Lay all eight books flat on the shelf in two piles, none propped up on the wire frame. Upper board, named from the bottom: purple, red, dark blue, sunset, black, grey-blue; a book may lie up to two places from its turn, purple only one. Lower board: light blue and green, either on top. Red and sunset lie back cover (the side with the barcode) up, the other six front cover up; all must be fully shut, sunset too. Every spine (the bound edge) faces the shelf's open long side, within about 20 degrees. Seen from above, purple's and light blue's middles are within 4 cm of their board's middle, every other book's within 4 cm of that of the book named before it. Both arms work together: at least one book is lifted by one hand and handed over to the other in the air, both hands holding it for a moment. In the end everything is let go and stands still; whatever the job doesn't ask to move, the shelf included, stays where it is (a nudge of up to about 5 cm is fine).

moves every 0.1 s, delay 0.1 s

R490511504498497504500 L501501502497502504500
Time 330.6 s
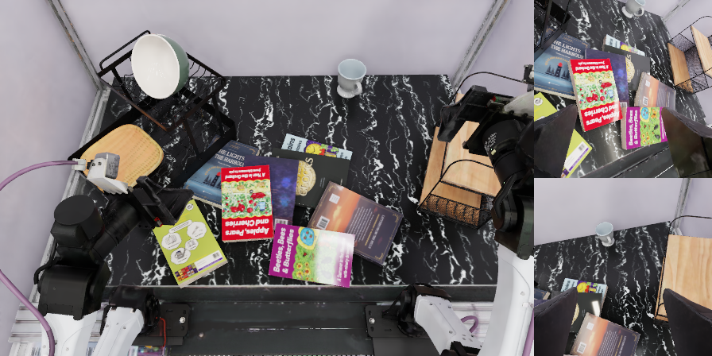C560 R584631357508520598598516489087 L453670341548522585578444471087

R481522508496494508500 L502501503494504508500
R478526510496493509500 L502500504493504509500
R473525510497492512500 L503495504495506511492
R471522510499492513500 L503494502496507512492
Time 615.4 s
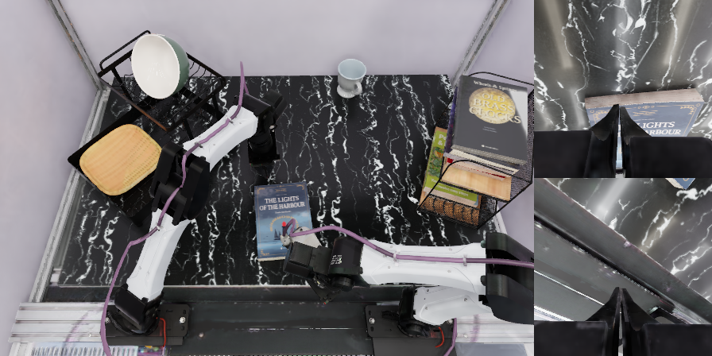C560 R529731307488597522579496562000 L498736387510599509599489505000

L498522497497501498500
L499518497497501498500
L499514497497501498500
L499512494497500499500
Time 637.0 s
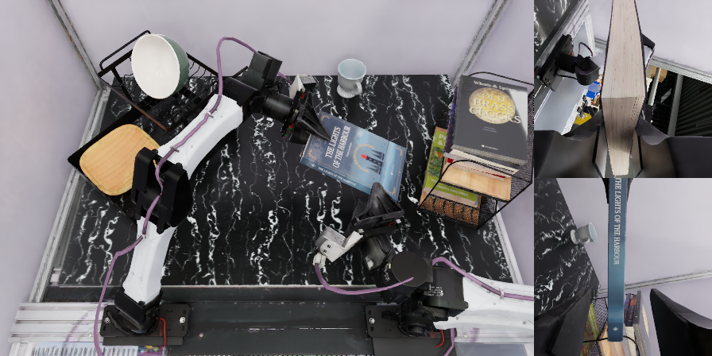C560 R546674342469499595526404507060 L531674372592525470529405510018

R480497521500494504500 L500498501
R481493520501494506500 L500498501
R481489520502494507500 L500497501
R484486513503494508500 L500498500
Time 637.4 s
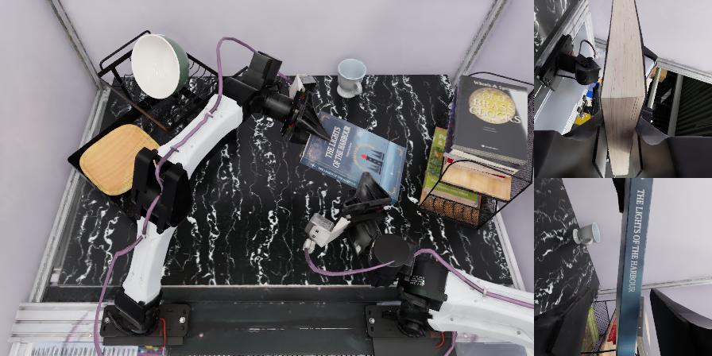C560 R543678349470503595522403510060 L531674372592525470529405510018

R488483506503494508500 L500498500
R491482500504495508484 L500497500
R494482498504496508484 L500497500
R496483498503497508488 L500497500
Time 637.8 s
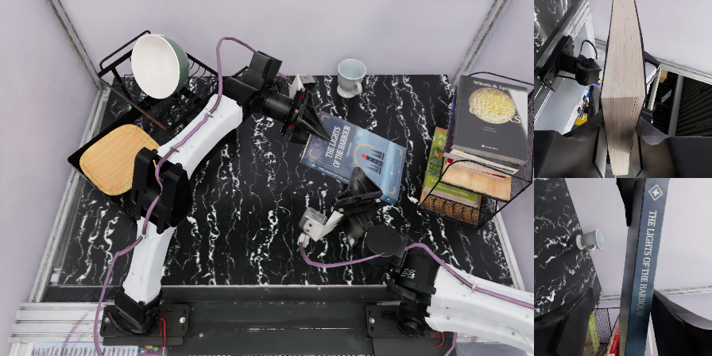C560 R540678352467503594522403511051 L531674372592525470530405510018

R497486498503497506500 L500498500
R498488499502498505500 L500498500
R499491499502499504500
R499495500
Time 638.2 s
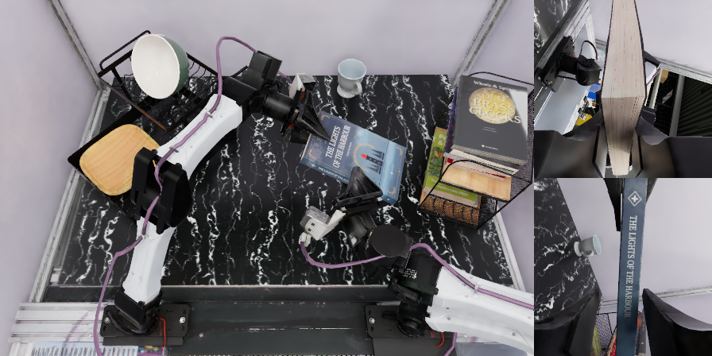C560 R539676352465500594526404510045 L531673372592526470529405509018

R501497499501500501460
R502496499501500501460
R502497499501500501469
R501499499500500500484
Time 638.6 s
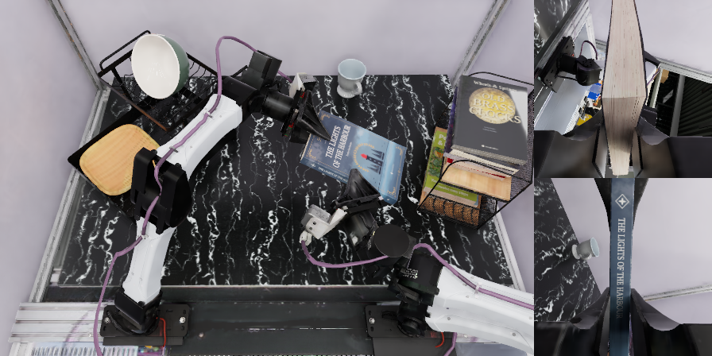C560 R539674352465498593529405509018 L531673372592525470529405509018

R501499500500500500484
R501499500500500500484
L500500501500500501540
L500501501500500501540
L500501501500500501540
R501496500 L499511500498500503509
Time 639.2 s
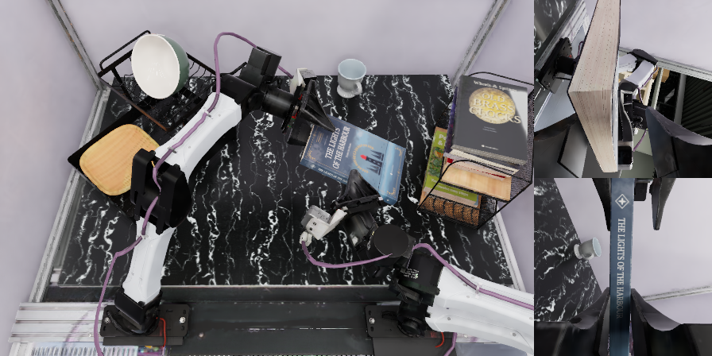C560 R539675352464499593528405510018 L531670372593524471527404507056

R501496500 L500515500497500503505
R501495500 L500514501497499503500
R501494499 L500514501498500503500
R501495500 L500513501498500503500
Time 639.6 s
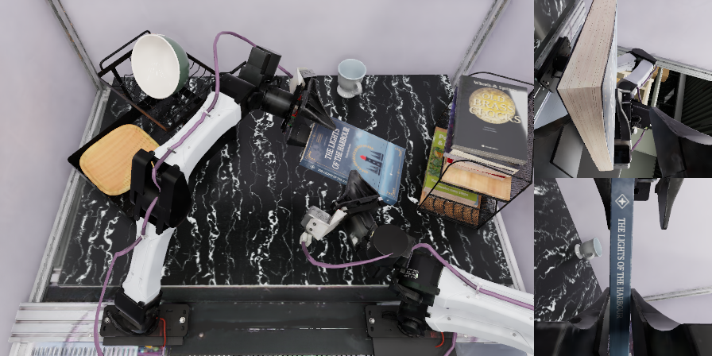C560 R539675352464500593528404510018 L531669371592524471527404507062

R501495500 L500511501
R501496500 L501510502
R501496500 L501509503
R501496500 L488505508502499500500
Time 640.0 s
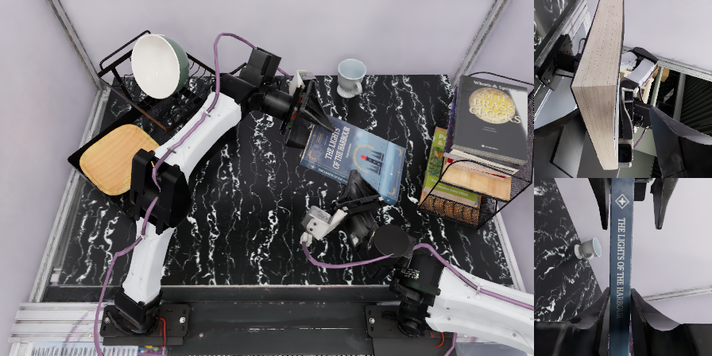C560 R539675351464499593528405510018 L531670371592525470529405508062

R501497500 L474501512505499499500
L472499512505499499500
L464493513507499497500
L462486510509501496500
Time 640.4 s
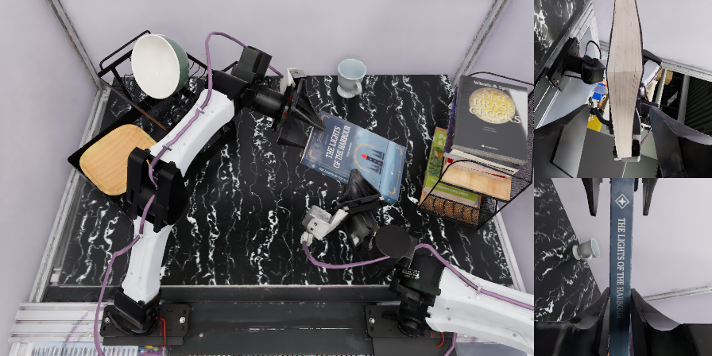C560 R539674351464498593529405509018 L525673374592527473530405506062

L462480507510503494500
L458475507512503493500
L457482508510503494500
L469494504504503496500
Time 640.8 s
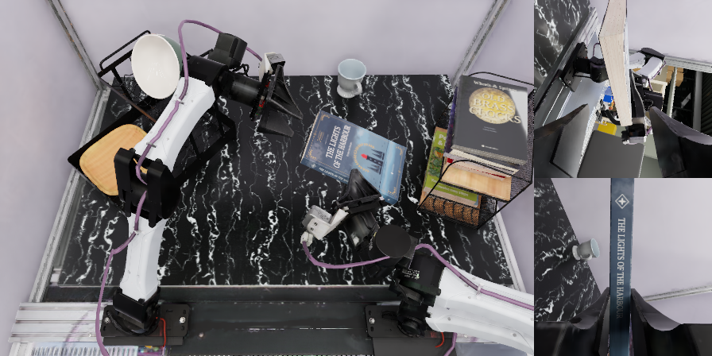C560 R539674351464498593529405509018 L513667379594526477526404494062

R502497507498506499490 L482500499500503498500
R505493514496512498490 L494503493497504499500
R509488522494519498490 L500499493497503498500
R514486527492525497490 L502497495498503497500
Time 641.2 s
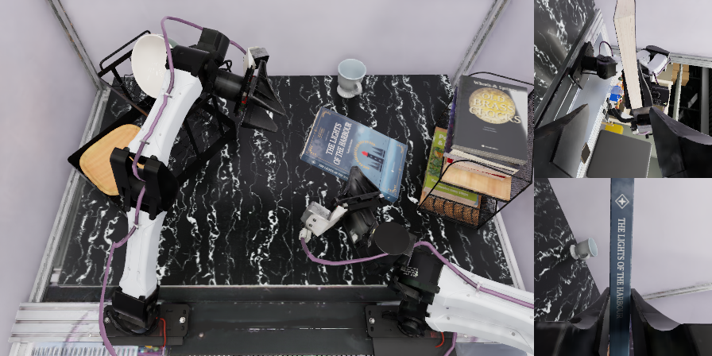C560 R539671353467498595530405508018 L506667381594527478526404491062

R520489529491528496490 L502497496498502497500
R525491528491529496490 L502497496499502498500
R532487527492530496490 L502498497
R536486526493530495490 L502499498
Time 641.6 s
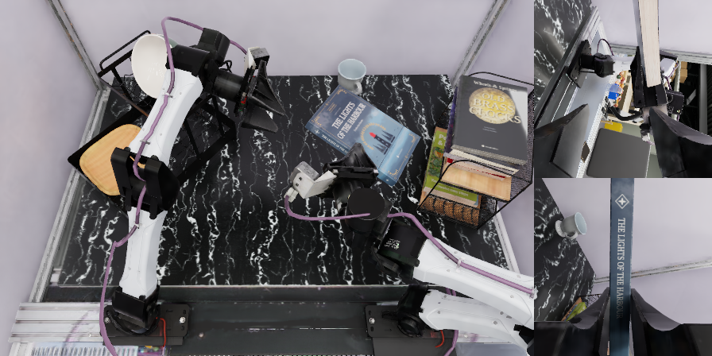C560 R541664363490504599529405507018 L506666380594525476524403491062

R529494516494523495490
R531495514494522495490
R533495514493522494490
R531493515493520494490
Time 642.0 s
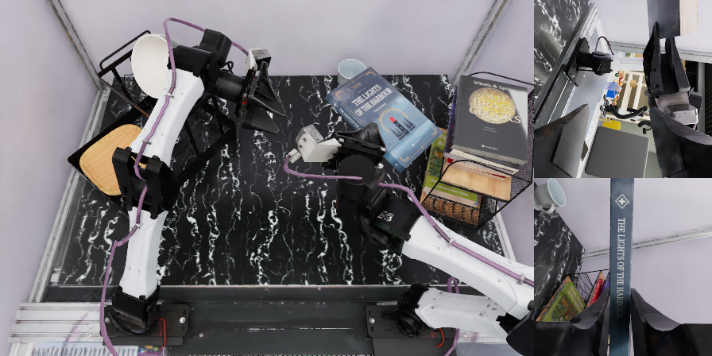C560 R549657370512507599530405503018 L507666379594524475523403492062

R537491516493522495490
R540493514493522494490
R537496513492521494490
R540499514492522494490
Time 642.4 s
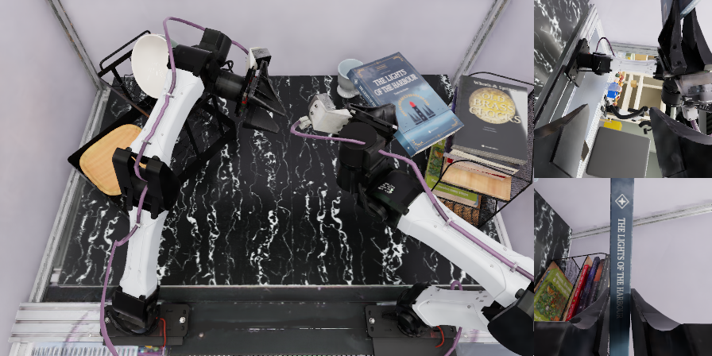C560 R558651377529508595530405499018 L507666380594524476523403491062

R541502515491523495490
R538504513491521495490
R541506514491523496490
R541508513491523496490
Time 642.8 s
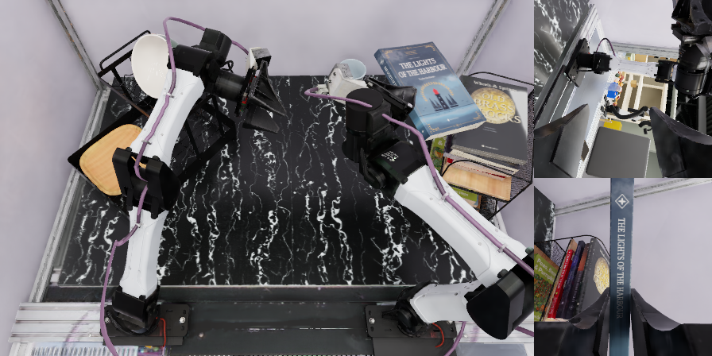C560 R568647384547511588529404497018 L507666380594524476523403491062

R537509511491521497490
R540510511491523497490
R541511511490524497490
R536510507491521497490
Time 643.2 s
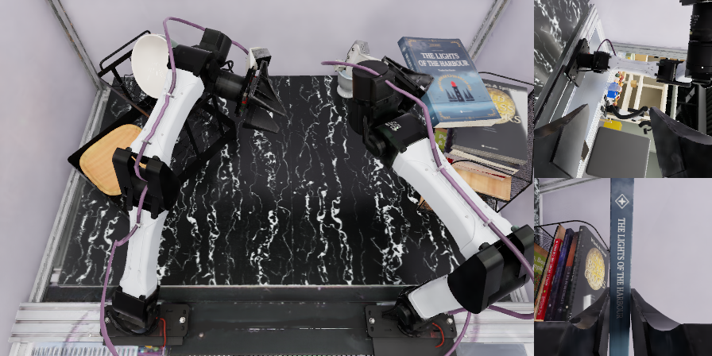C560 R578647391560515578530405495018 L507666380594524475523403491062

R540511508491524496490
R541512506490526495490
R534509502491523495490
R536510500491524495490
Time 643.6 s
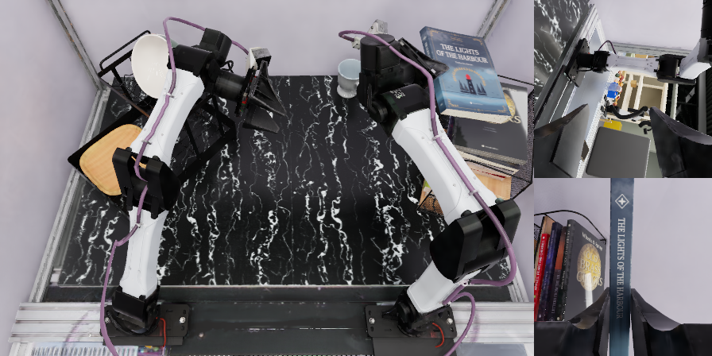C560 R588647399573518566531405492018 L507666380594524475523403491062

R534511494490523494490
R534507493491523493490
R527507489492520493490
R524511484491517492490
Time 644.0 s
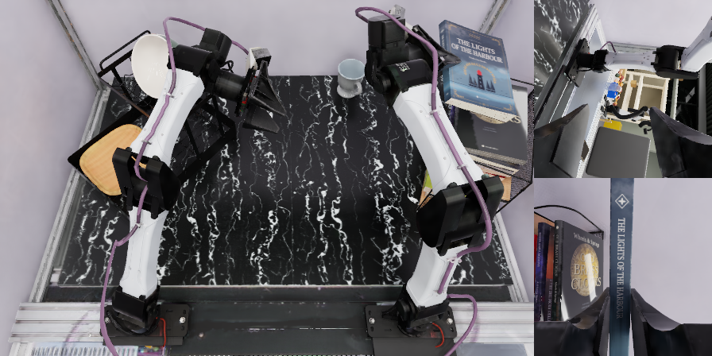C560 R596649404581520554531406489018 L507666380594524475523403491062

R520510482491515492490
R520508482492514492490
R519508483492513492490
R519508484492513491490
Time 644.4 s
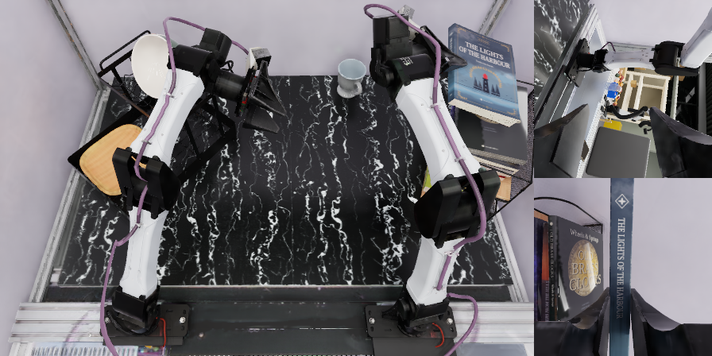C560 R600651405585521549530405489018 L507666380594524475523403491062

R517507483492512491490
R516508484492512491490
R515510485491512492490
R513511485490511492490
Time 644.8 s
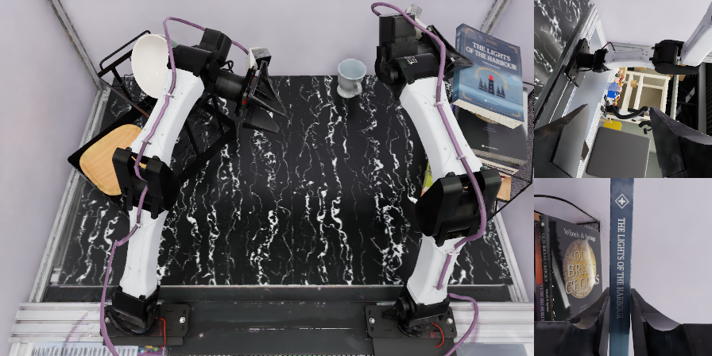C560 R603651404587520546529405486018 L507666380594524475523403491062

R511511485490510492490
R508508484490509492490
R507506483491509492490
R507506483491509492490
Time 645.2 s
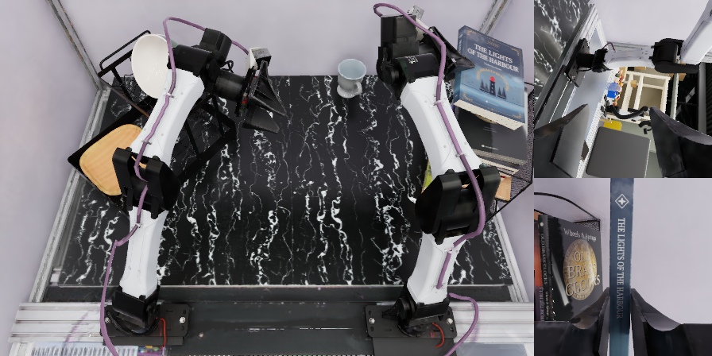C560 R604653405587520544529405487018 L507666380594524475523403491062

R507506483491509492490
R507506484491508493490
R506506486492507494490
R505503489494506495490
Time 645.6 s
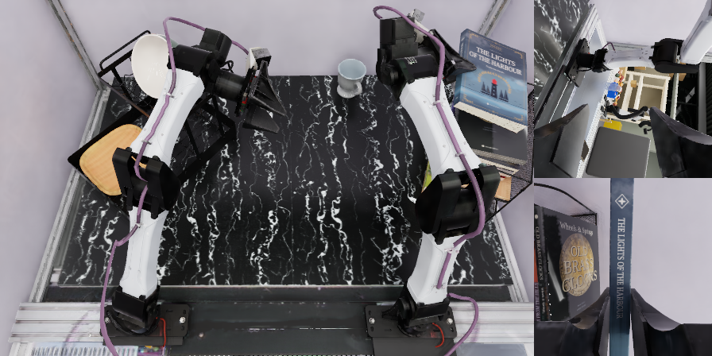C560 R605653403589519541526404489018 L507666380594524475523403491062

R503502492496504496490
R501501496498502498490
hold
R500498500
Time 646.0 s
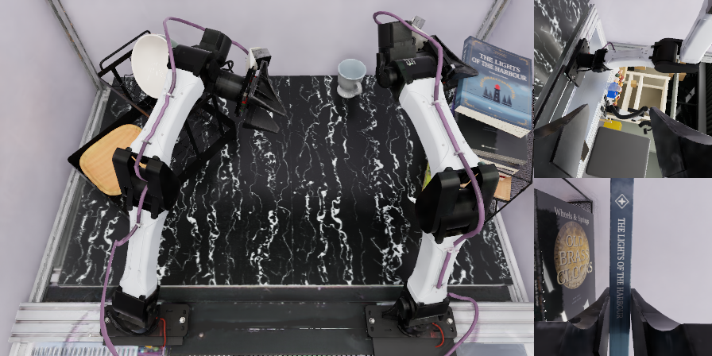C560 R606655401592518536521403493018 L507666380594524476523403491062

R500497500
R500497501
R500497501
R500497501
R500498501
R499498501
R500498500
R500498501
R507507498
R514515496
R520523493
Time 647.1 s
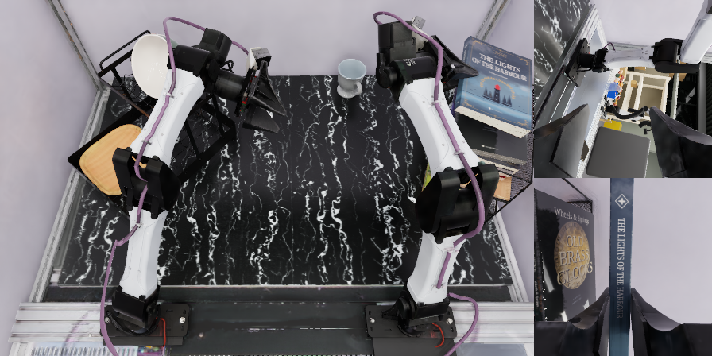C560 R607656401592517535521403493018 L507666380594525476523403491062

R521519491
R514506494505498502490
R509499497507496502490
R505499499506495502490
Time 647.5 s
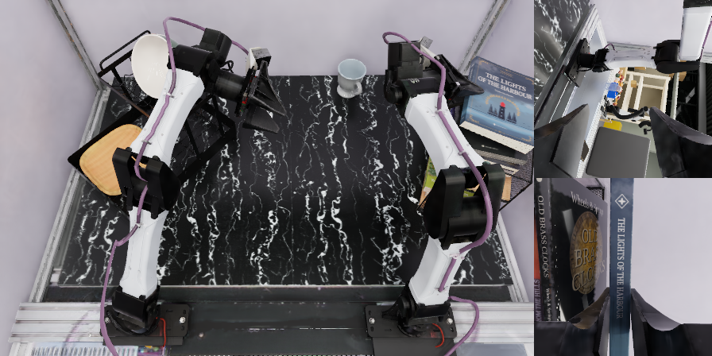C560 R614665398594517531519402496018 L507666380594525476523403491062

R504502499504495502490
R504503500503495503490
R504503501503495503490
R503503501503494503490
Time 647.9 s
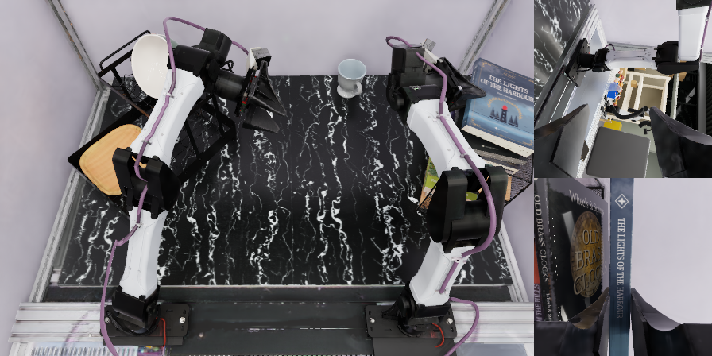C560 R615667397594516531518402493018 L507666380594525476523403491062

R502504500503494503490
R502503500503494503490
R502502500503495503490
R501499501503495503490
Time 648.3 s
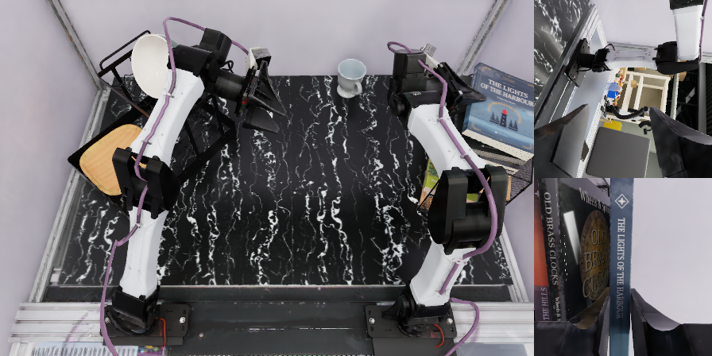C560 R617670397594516531519402494018 L507666380594525476523403491062

R500497501503495503490
R499496502502494503490
R499496501502494503490
R499496501502494503490
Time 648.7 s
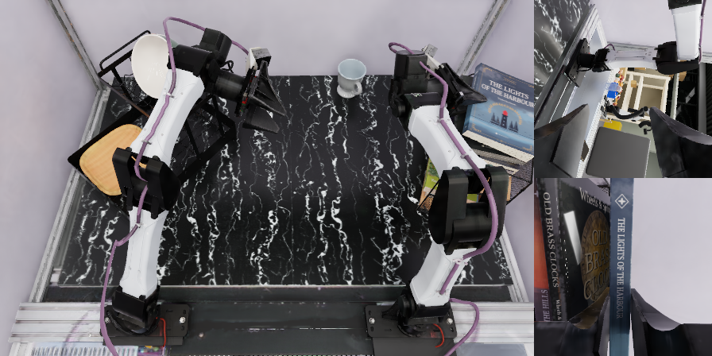C560 R617671397594516531519402493018 L507666380594525476523403491062

R499497501502494503490
R499496501502495502490
R499497502502497502490
R499500503
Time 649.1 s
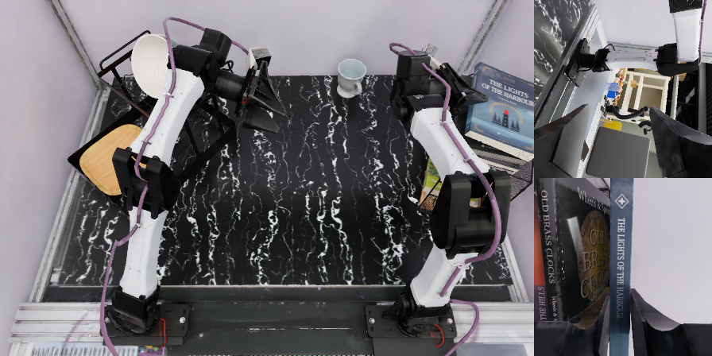C560 R617670396592517534521402492018 L507666380594525476523403491062

R499502503
R499502502
hold
hold
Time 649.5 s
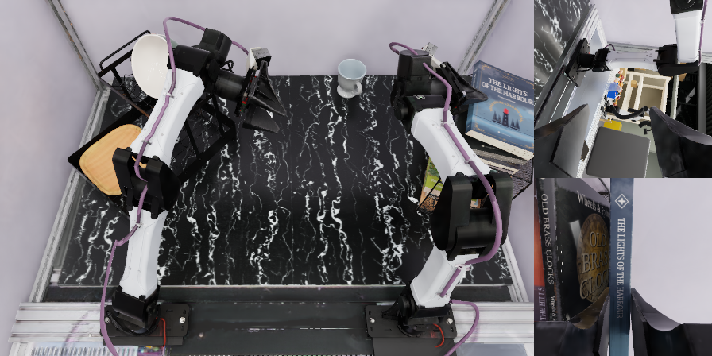C560 R617669397592517536522403492018 L507666380594525476523403491062

hold
R500501501500500501519
R500501501501500502519
R500501501502500503520
R500502502503500505500
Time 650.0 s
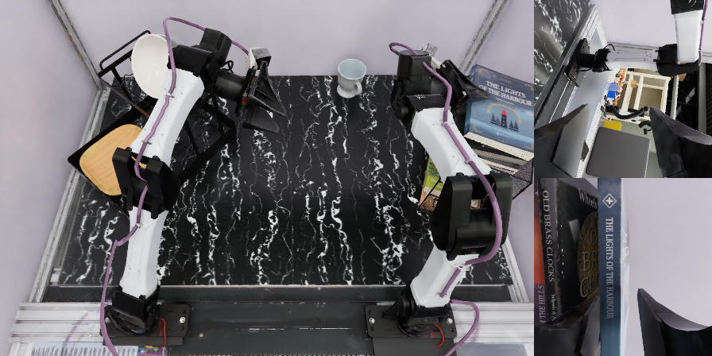C560 R617669396592518536522403493036 L507666380594525476523403491062

R500504502503500506500
R500506502502499506500
R500509504501499507500
R499511504501498507500
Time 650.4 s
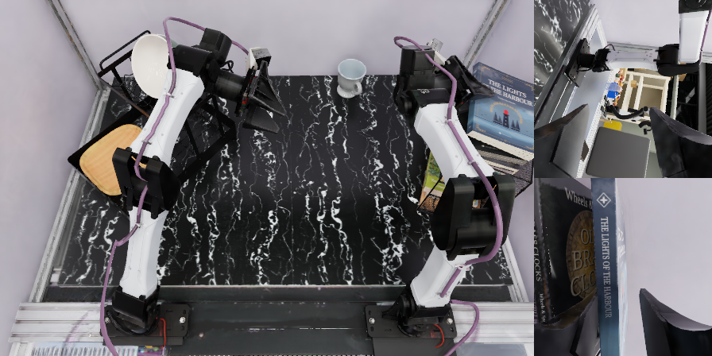C560 R617667396592519535524404489039 L507666380594525476523403491062

R500511504501498508505
R499513505501498508505
R499514505501498509505
R499513505502498510500
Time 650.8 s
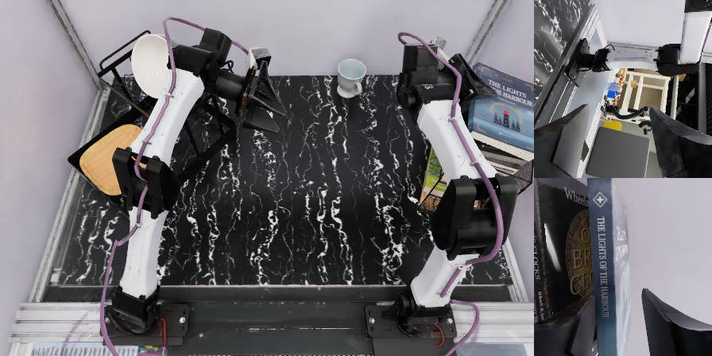C560 R618667395590523536530405487044 L507666380594525476523403491062

R499514506502498510500
R499516506501498511500
R499516506501498511500
R499517506501498511500
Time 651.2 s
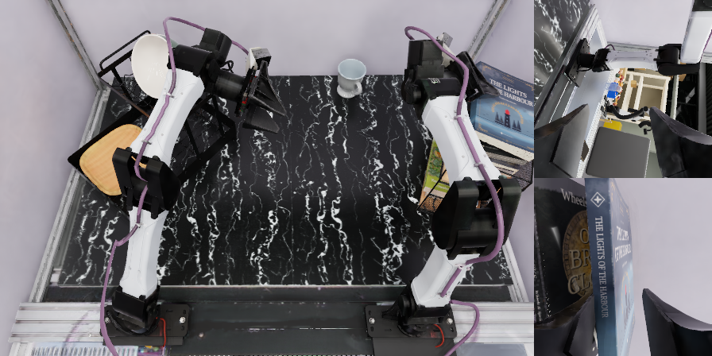C560 R618666395589528537536408483045 L507666380594525476523403491062

R498517506501498512500
R498517505501498512500
R495516506501498511500
R492516507501498511500
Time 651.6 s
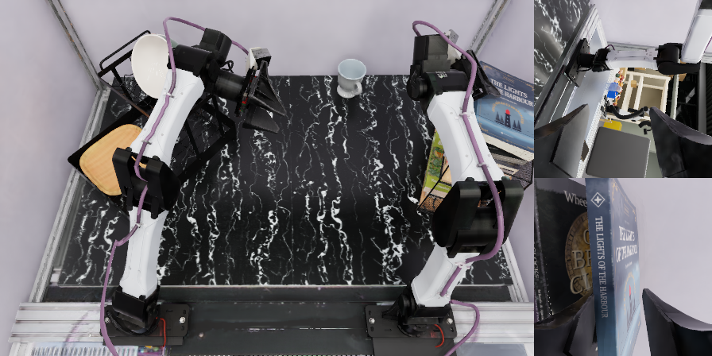C560 R618666395586535538544412481045 L507666380594525476523403491062

R481516511500498508500
R472515515499499506500
R461514518499499504500
R453512519498499503500
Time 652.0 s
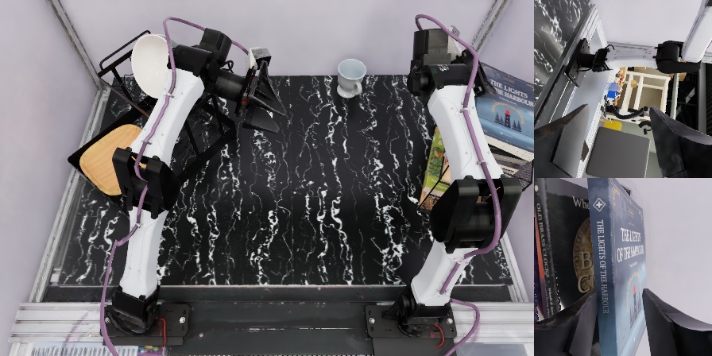C560 R615667397583539539550416478045 L507666380594525476523403491062

R462511512497500501500
R470508506498502501500
R478508501498503501500
R479505502500502501500
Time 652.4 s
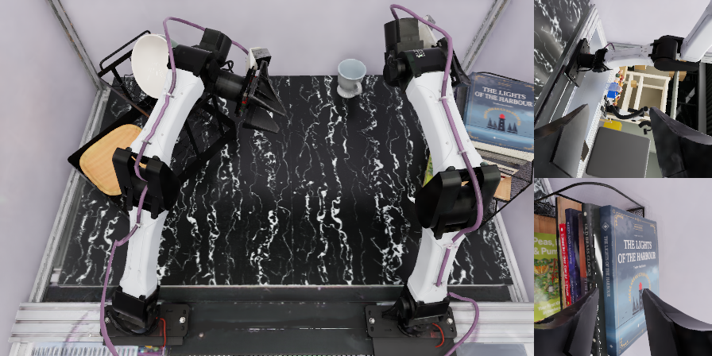C560 R603665403581540543553418476045 L507666380594525476523403491062

R483507502
R484509502498501499500
R486510503497501499500
R486511504497501499500
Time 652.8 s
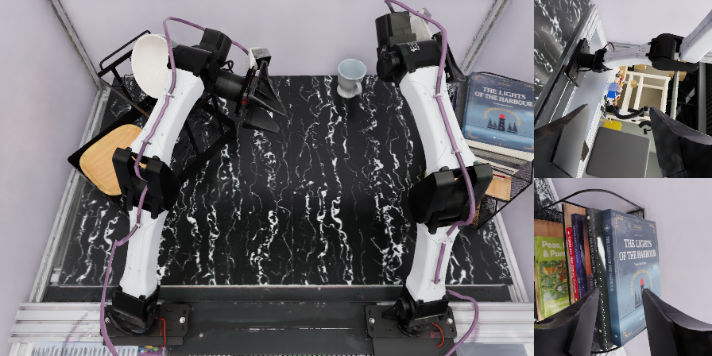C560 R599662404581539544554421472045 L507666380594525476523403491062

R486512504497501499500
R487512503497501499500
R488511503497501499500
R488511503497501499500
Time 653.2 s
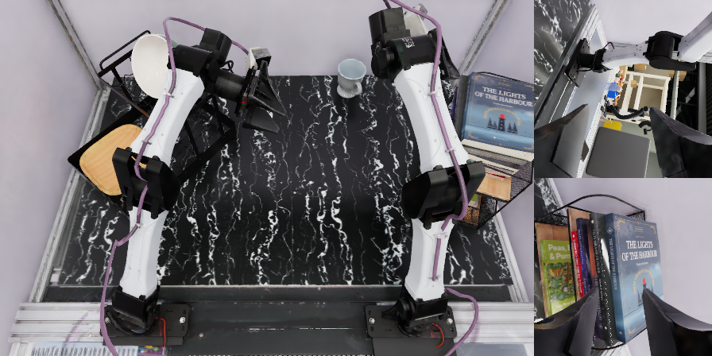C560 R596660405581539545555422469045 L507666380594525476523403491062

R489512503496500499500
R492513502495500498500
R494515501494500498500
R495515502495500498500
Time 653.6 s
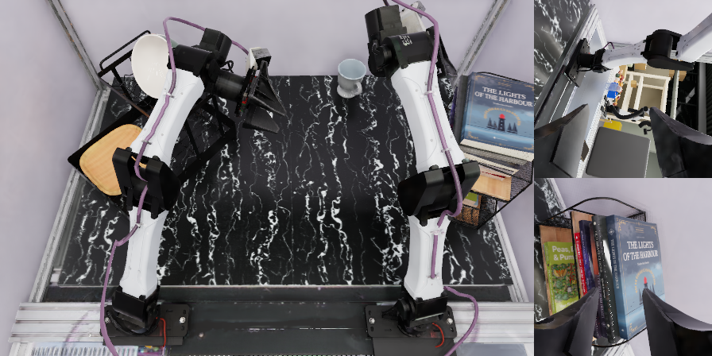C560 R595659405580539545555423468045 L507666380594525476523403491062

R495515502495500498500
R494515503495500498500
R495514502495500498500
R496514502496500498500
